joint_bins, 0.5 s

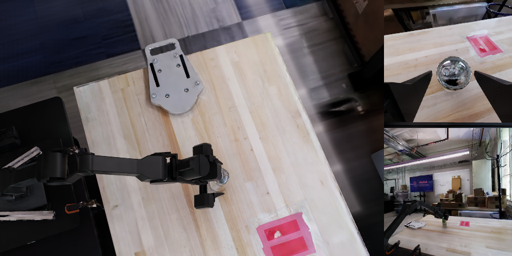R joints -16 137 104 -10 1 0, 604 -173 109, 70 -22 -68, -29 -96 1, 86. Camera 464 -340 1281, 9 28 -96, 95 -31 0

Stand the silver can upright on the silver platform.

128 127 126 130 129 129 238
